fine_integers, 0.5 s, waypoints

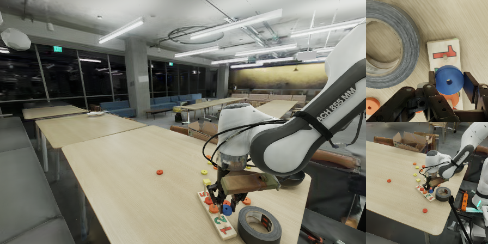R 382 177 88, 1 -2 -100, 60 80 -1, 36. Camera 201 562 488, 68 -69 -25, -71 -70 -1
38220,17723,8827,9893,29685,-228,3604

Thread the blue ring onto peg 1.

37598,18537,4296,7594,30460,21,0
